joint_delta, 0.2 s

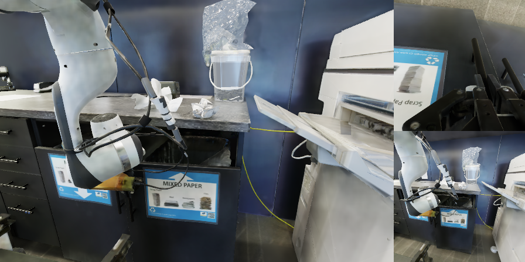R joints 17 68 -8 -103 -36 192 40, 590 153 -294, 28 6 -96, -19 98 1, 13. Camera 35 -243 161, 93 22 -30, 23 -97 0

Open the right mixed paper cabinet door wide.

R555465437362489598477487
